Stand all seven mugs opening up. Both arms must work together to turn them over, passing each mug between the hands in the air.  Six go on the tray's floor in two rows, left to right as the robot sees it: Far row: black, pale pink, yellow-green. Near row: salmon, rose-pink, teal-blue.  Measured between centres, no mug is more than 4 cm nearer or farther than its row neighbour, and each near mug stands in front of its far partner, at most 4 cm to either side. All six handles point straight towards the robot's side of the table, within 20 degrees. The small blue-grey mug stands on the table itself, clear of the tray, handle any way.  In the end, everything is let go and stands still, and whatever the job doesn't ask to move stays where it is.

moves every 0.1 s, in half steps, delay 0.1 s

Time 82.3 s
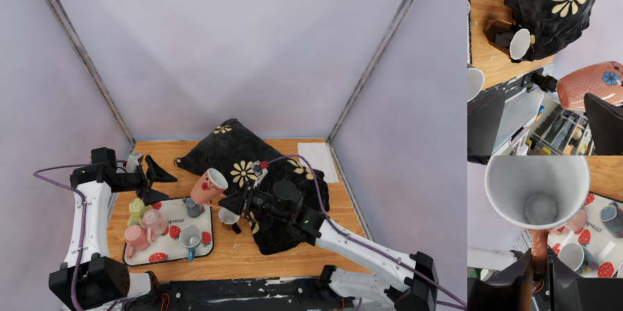C552 R489648317410514541539567563013 L446653334571558540549418531085

R549586447516510457490 L457564472472502539500
R551584449518510457490 L458564470472502539500
R553584453516512457490 L459560472474502539500
R555586451517512455490 L460560470472504539500
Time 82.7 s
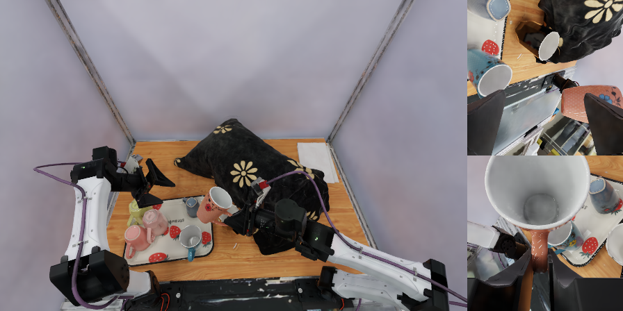C552 R494655305412524541547555569013 L441660333561571535561430537085

R557588453519512455490 L458560470472504539500
R556588459519514455490 L460556470472504539500
R558592459519514453490 L460558470472504539500
R560594463521516453490 L460558468472504541500
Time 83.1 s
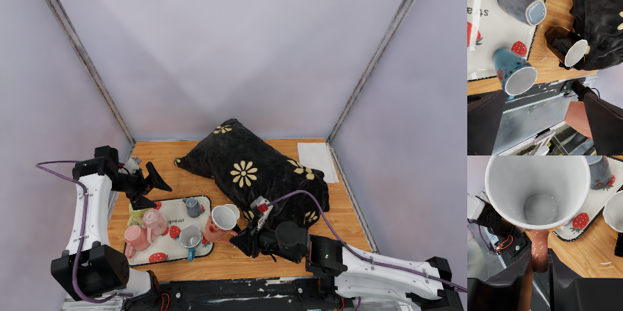C552 R498663292416535542554541574013 L435667332547584528573445542085

R560590469520516455490 L460554468474504539500
R557600481523516453490 L456556468472506541500
R554608495525518451490 L454560467470506542500
R550602507524518455490 L458556468470504538500
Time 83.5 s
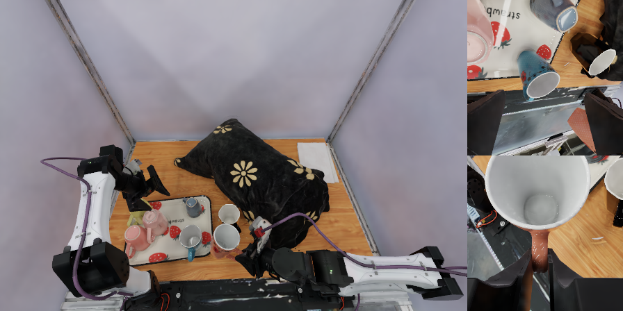C552 R502673284422543544558526577013 L430672331533592520581461544085

R541612516524518455490 L458556468472504539500
R539610524524516457490 L458552468474504537500
R535604528522516461490 L460550468474502535500
R531588526522514465490 L464550468474502531500
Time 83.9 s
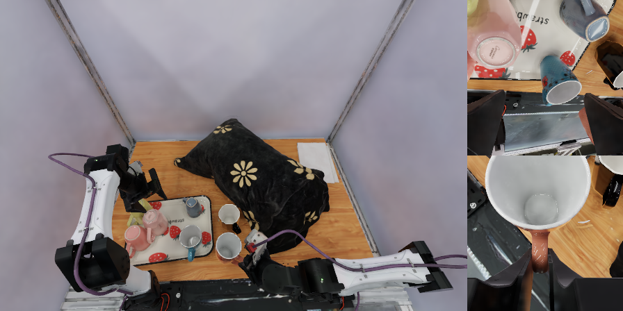C552 R505685284430552549563513577013 L426675330521596516586474544085

R525558525519512477490 L474544467477500523500
R523546523517510485490 L474544467477500523500
R525542525515510489490 L476542467477500521500
R525546523515510487490 L476542467477500523500
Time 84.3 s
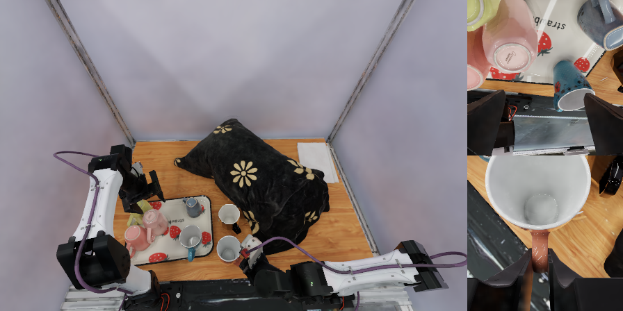C552 R505690284433554550564508577013 L424678330514598513588482544085

R525546523515510487490 L478542467477500521500
R525544523515510487490 L478540467477500519500
R525544523513508487490 L478538467477498519500
R525542521513508487490 L478538467477498519500
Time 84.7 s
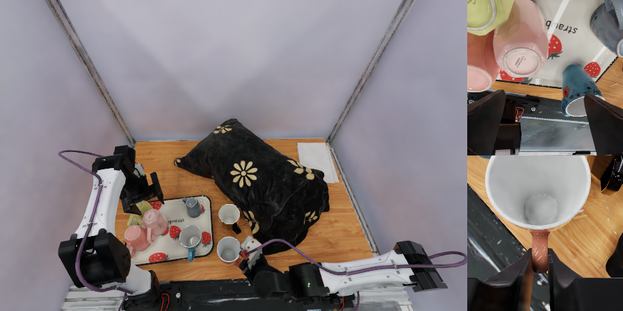C552 R505694284433554551564507577013 L422681330508599510589489544085

R525540521513508487490 L480536467477498519500
R527536522513508487490 L484532467481546517500
R527532522513510487490 L486528467483592515500
R527528522513510487490 L488526467485634515500
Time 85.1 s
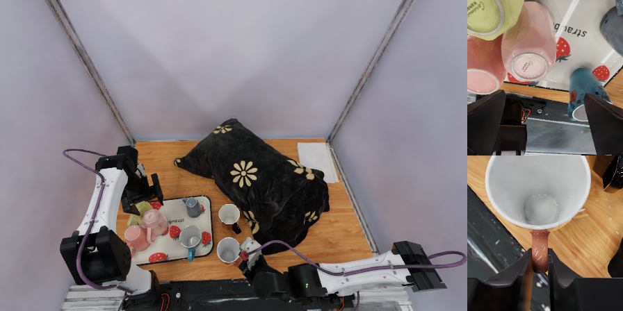C552 R505695284433554551564507577013 L421682329504600508594494532085

R529528522513510487490 L486522467485656515500
R529526522513510487490 L482522469487666515500
R529526522513508487490 L480520469487670515500
R527524520511508487490 L478516469489672513500
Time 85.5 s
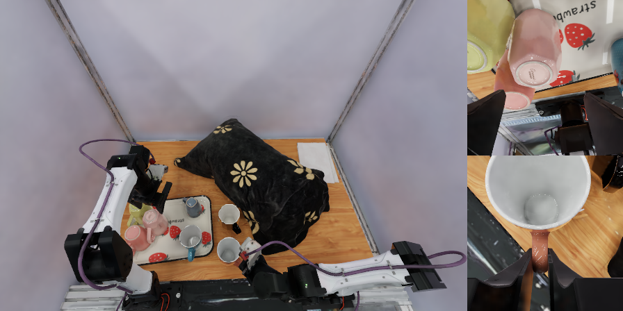C552 R505697285434554552565505576013 L423684329505600505592498460085

R521516515509506490490 L478510471493674514500
R513508511506504492490 L478504471493628512500
R510504507504502494490 L481504473493582512500
R508504502 L483506473489542511500
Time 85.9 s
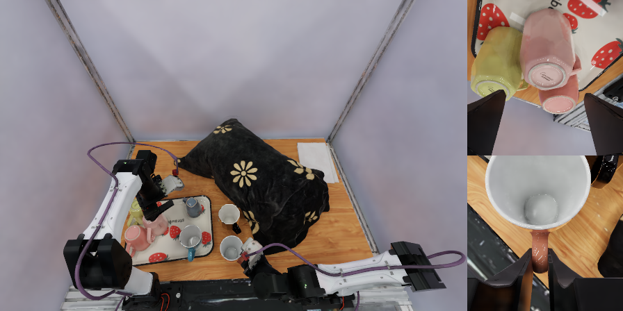C552 R507698287437554556567500574013 L422684329505600505548502412085

R506504500 L486512469487522509500
R504504498 L486512467487512509500
L488512465487508509500
L490510471490504507500
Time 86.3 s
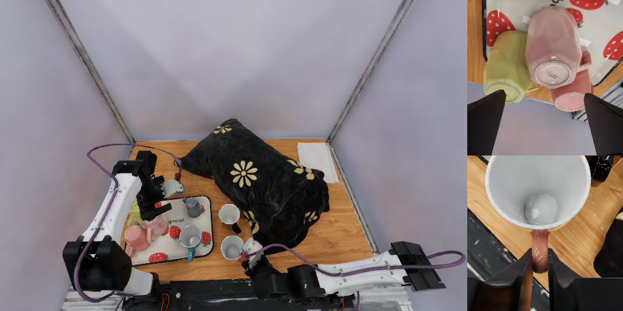C552 R508699287438555557567499574013 L421685328503600503540502408085

L493502480494502506500
L495498486
L499498488
L500500492
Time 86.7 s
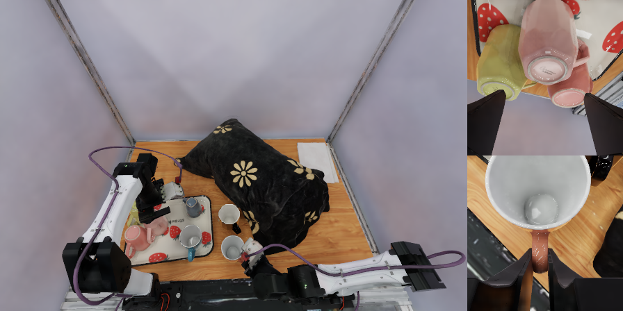C552 R508699287438555557567498574013 L420685326500600501539501408085

L502502494
hold
hold
hold
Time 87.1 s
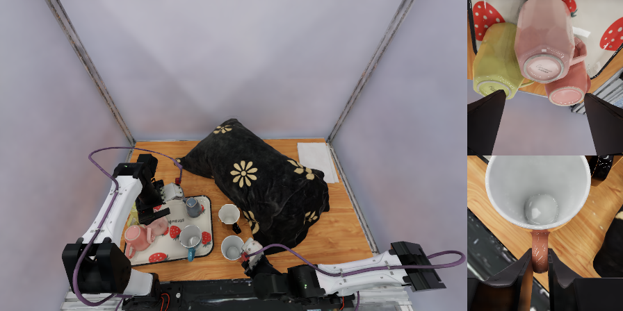C552 R508699287438555557567498574013 L420685325500600500538500408085

hold
R496520500 L500530502
R496542502 L500558504
R494550502 L500574506
R490542499 L499568518506498500500
R482518499497500510490 L498552528510498501500
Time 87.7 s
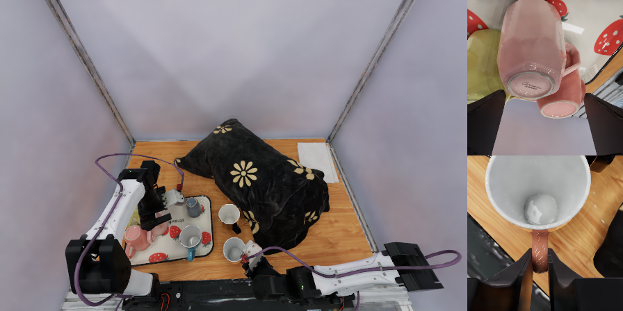C552 R510706287440556557567496574014 L420695322500600495538495408085

R484510497498498508490 L498542530512498501500
R490510499498500504527 L499530526508498500500
R494508500498498502527 L499524524508498500500
R498508500498498500525 L499516520506498500460
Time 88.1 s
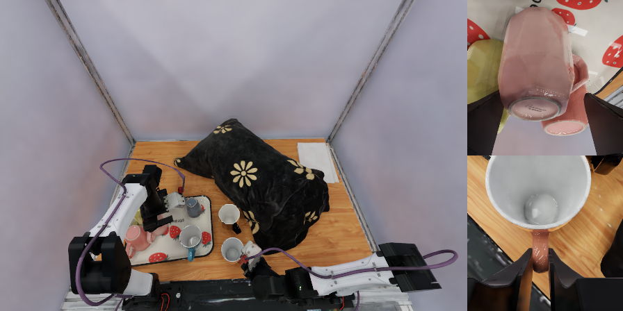C552 R507706287437553557567500574038 L420699324500600499538499408085

R502512500 L499514516504498500460
R506516498498498494500 L501512512502498498460
R506516498498498494500 L501512510500500498460
R506514498498498494500 L501512510500500498460
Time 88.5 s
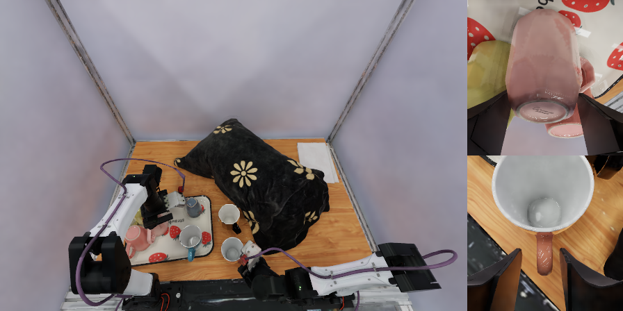C552 R507706287437553557567500574040 L420699324499600500538500408070

R504510498 L502512508500498498460
R515496487498498498515 L502512508
R527484477498500498515 L502510506
R542460466498500500511 L502510506
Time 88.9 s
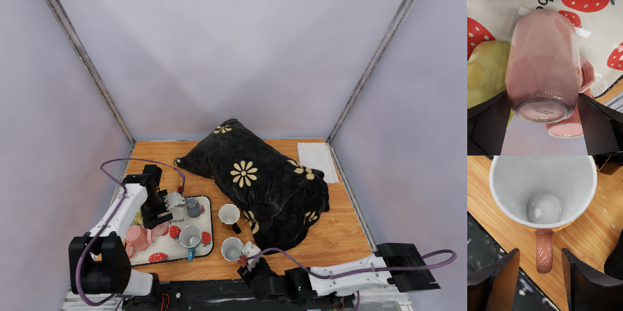C552 R508707286437555556566499575054 L420699324499600500538500408070

R550438463498502506500 L502510506
R541444478500508506500 L502510506
R528412496493512518500 L506480504
R520386505486512529500 L508450502
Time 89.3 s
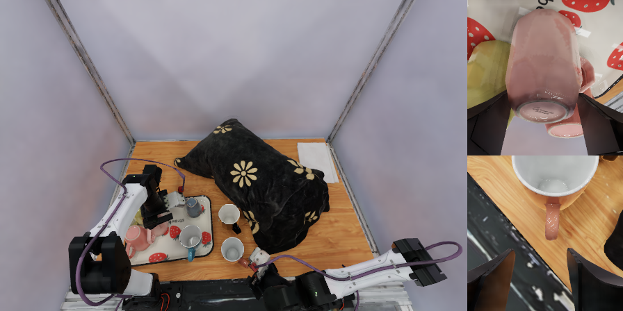C552 R513698279433553552563505577055 L420699325500600499539500408070

R511360525482510541525 L512408501502498496490
R502350540477508549525 L516370501510498493490
R490372574475506547518 L512354499523494485490
R481396591476498543500 L509360488531490478490
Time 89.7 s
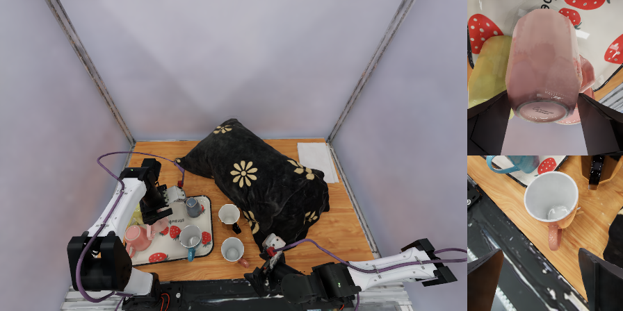C552 R514679286426542553565527571079 L421688328502600503539502408070

R467402598476490545500 L507366478538486470490
R453388590477482555500 L505366480542486466490
R439370581481474563500 L515372491546488466490
R434362578482472567500 L528378498550490465490
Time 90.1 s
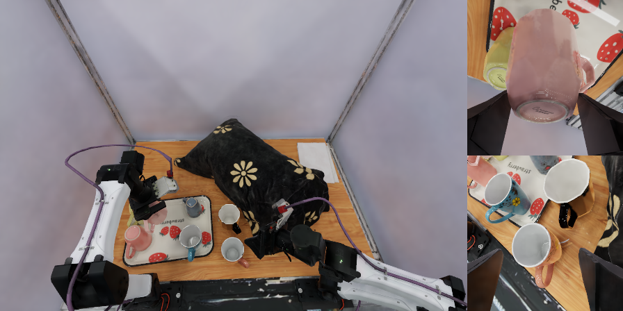C552 R513671308424536555565548559080 L421673326514597519549509413070

R438366567486472563500 L540396502548494469490
R445370555491476560500 L546408503546494470490
R451368545495478556500 L550414507544494472490
R462382530499482546500 L539426512537494478490
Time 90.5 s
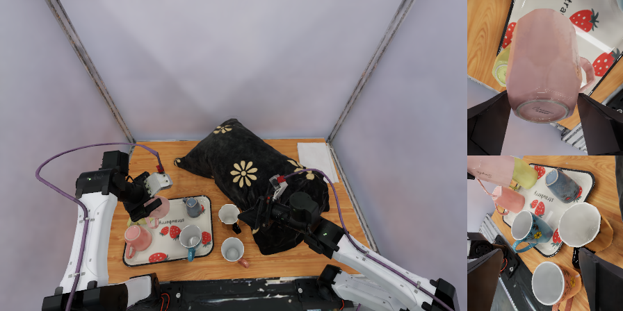C552 R507662321415525547550567555080 L425665324525591532553515417070

R468390538498486544500 L545430519541494478490
R473394547496490544500 L551432523543492478490
R473390561493492546500 L561430523547492477490
R479402549498494538500 L553436521541494478490
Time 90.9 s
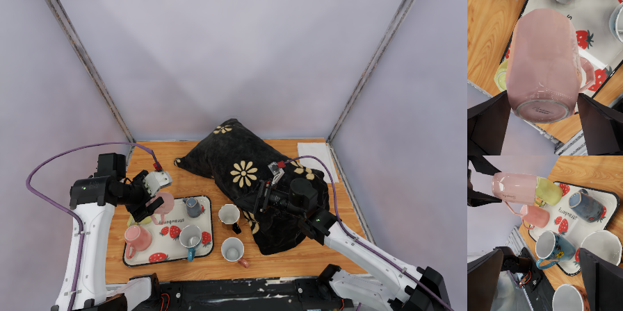C552 R502653331412513545537578550080 L431660324531584544559520422070

R485414521461496550500 L563432523546492472490
R492428500422498564500 L574428530552488469490
R496438494388500574500 L592422531560488463490
R498456496365500579500 L596408533566484462490
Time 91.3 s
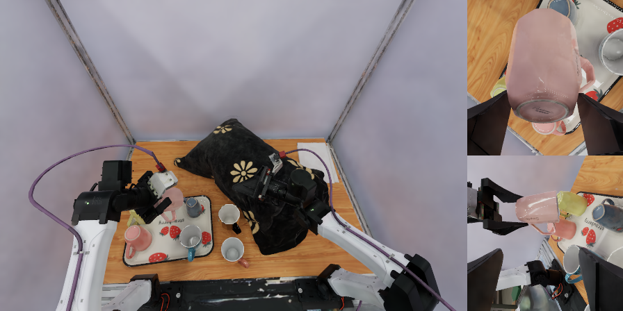C552 R501647333410505544519594527080 L441659324537576553562521425070

R498472496397498558500 L588396541570478460490
R498474498434496540500 L583390549570474460490
R500470498469498524500 L575388552570472458490
R502470498487498517500 L563386554566472460490
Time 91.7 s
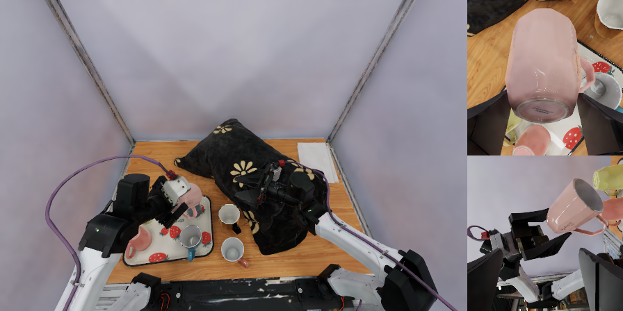C552 R500646333410505543498599484080 L456656323544560566567526431070

R502476498495498512500 L547382551564470459490
R502478498500498508500 L525384547556474465490
R502484498502498506500 L518384543554476467490
R502490498 L514384537552478467490
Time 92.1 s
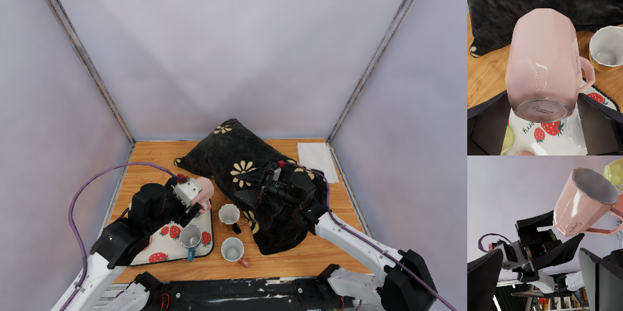C552 R500644333410503543494598481080 L463654326544549575574528438070

R502492498 L518388531550482469490
R502496498 L521388525548486469490
L515388525546486468490
L511388525544484468490
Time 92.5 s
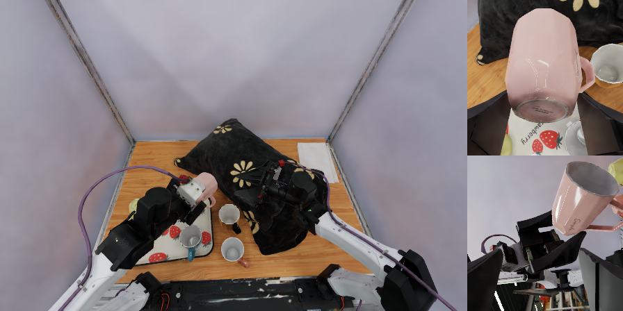C552 R500643333409501542493598482080 L467652328543541580576530443070

L511390523544486468490
L511390521544486468490
L507394520520474429490
L501394518496464390490
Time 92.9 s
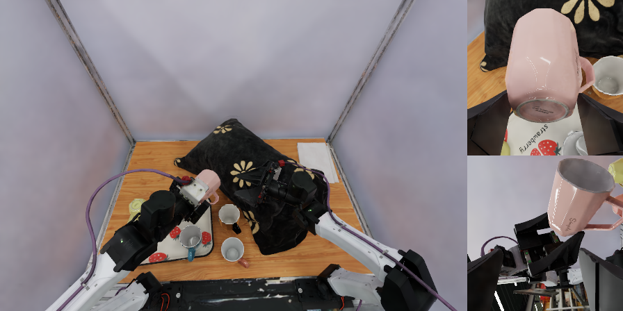C552 R500643333409501542493598482080 L470651328543536583579529446070

L497394516476454356490
L497396514467452338490
L510396507485468371490
L518398501503484408490
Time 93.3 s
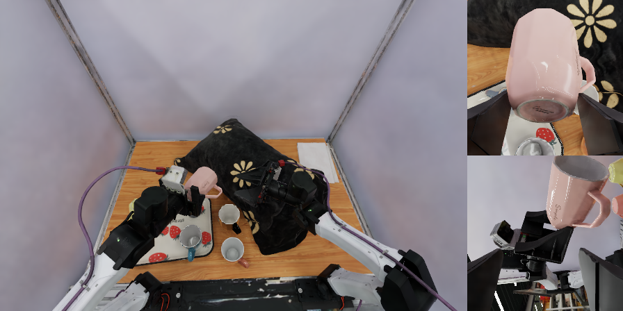C552 R500643333409501542493598482080 L466651330537535586591467475070

L520396501519494443490
L516396505526498459490
L510398507530498470490
L508398506531500474490
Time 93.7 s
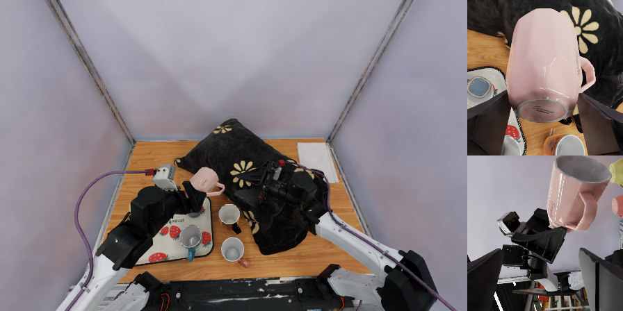C552 R501643333409501542493598483080 L468650330539535586587456479070

L506402508533500478490
L505412510531500482490
L503426512525500487490
L503444512519500491490
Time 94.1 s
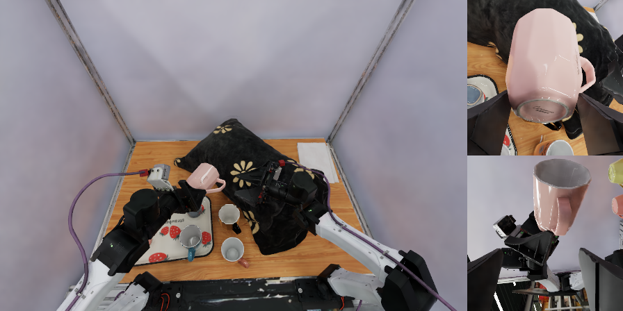C552 R501643333409501542493598483080 L468643330541525588584452475070

L503458510514500495490
L504476508508500496490
L502492506
L500504504
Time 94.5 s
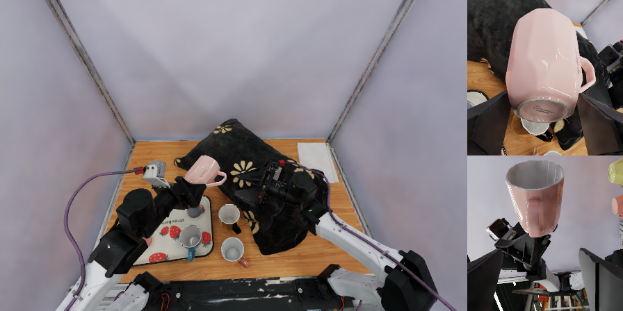C552 R501643333409501542493598483080 L469637331542517589582450471070

L500508502
L498506500
L498506498
L498506498
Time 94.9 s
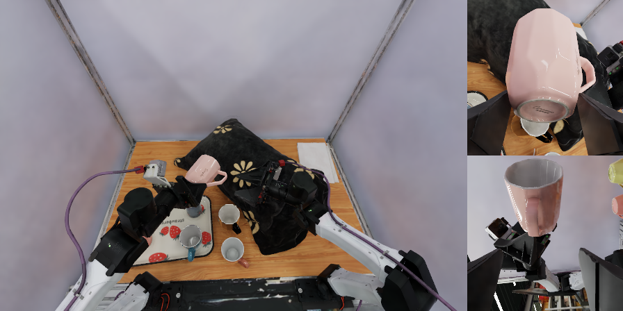C552 R501643333409501542493598482080 L469638331542518589582450471070

L498506498
L498506498
L498504498
L498504498
L498504498
R475492511502500498500 L498504498
R451482519504500496500
R436478527504500496500
R428478530506500496500
R443486525504502498460
